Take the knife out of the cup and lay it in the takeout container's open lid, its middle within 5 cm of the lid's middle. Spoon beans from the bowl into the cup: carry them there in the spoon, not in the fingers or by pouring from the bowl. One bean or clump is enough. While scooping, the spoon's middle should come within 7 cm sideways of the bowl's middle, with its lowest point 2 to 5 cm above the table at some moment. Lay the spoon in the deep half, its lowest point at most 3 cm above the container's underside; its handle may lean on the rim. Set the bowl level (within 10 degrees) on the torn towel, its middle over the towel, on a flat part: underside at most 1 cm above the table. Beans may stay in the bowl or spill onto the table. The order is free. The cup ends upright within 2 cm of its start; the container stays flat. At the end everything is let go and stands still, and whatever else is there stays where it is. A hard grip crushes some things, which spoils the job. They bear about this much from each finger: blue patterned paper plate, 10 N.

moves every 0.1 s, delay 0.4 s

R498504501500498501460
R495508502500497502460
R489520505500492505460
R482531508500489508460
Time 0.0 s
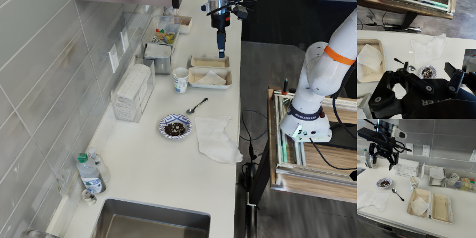C548 R542670496512595471485473405088e638577465

R474547512500483512463
R467558513500479515473
R461564517499476518484
R456566519499474519494
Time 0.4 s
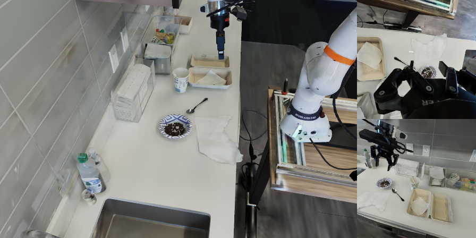C548 R541672497511595472490473404060e637577466

R450559526499471520500
R444553532500470521500
R437541540501468522500
R431531546501468523500
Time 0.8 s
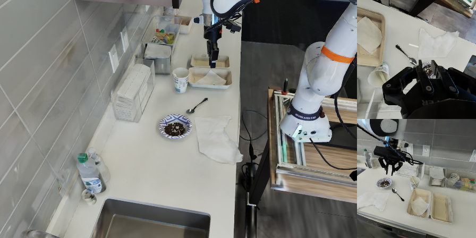C548 R532688501503596474514474405028e628577468

R429521549502469522500
R430516551502470522500
R438513547502474519500
R446511541501477516500
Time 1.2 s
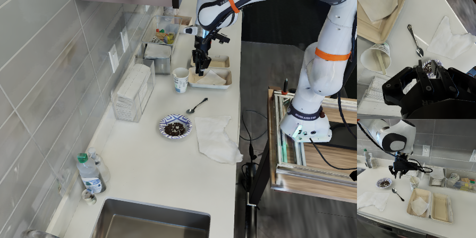C548 R520702507492596472543478413028e613579472

R460507528500482511500
R469503518498487508500
R479500509498492506500
R486497504498495504500
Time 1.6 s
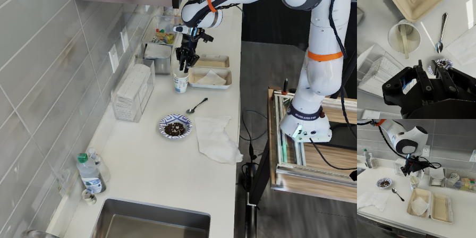C548 R501707520480593469570492429028e596586477

R491496501498497503500
R494495499497498503500
R495495499497498502500
R496495499497498502500
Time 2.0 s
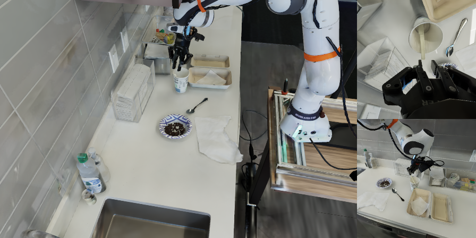C548 R492711528477592468580499440028e587592481

R496496500
R497498500
hold
hold
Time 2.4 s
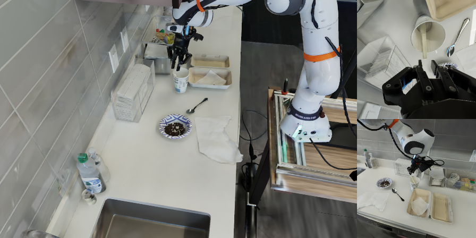C548 R491710528477591467581499442028e586593481

hold
hold
hold
hold
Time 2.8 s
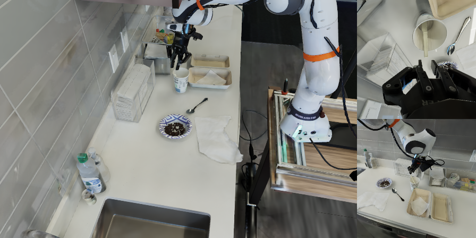C548 R490709528476591465582499443028e586593482

R501503499
R502506499500499500500
R502512498500498500500
R503517497500497500500
R502515497
R502515499
R501513500501499501500
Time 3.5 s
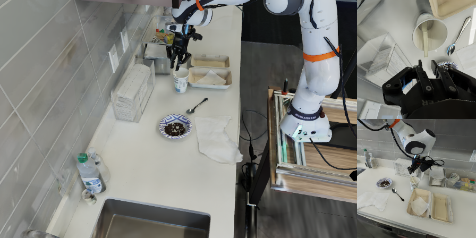C548 R490710528476590465582499443028e585594482

R500509501
R500509502
R499509503
R499510503
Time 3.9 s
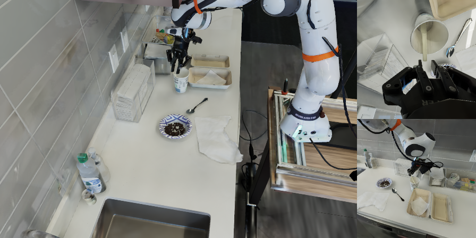C548 R491714527478590463584498445028e584595483

R499511503
R498512504503501501500
R498509504503501501500
R498507504503501501500
